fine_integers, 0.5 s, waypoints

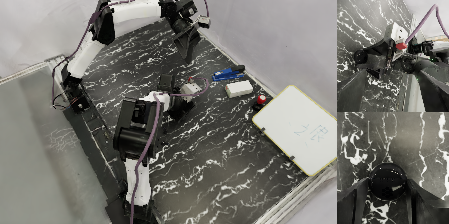R 346 -49 26, 65 1 -76, 2 -100 0, 50. L 438 50 214, -6 -96 -28, -50 -21 84, 70. Camera 13 -445 831, 30 45 -84, 83 -56 0
34580,-4922,2619,-29393,-226,-10947,4969,43815,4956,21429,17918,-5256,3037,6953

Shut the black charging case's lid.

34539,-5102,2646,-29439,-175,-11002,656,43897,4958,21231,18012,-5248,2934,6958
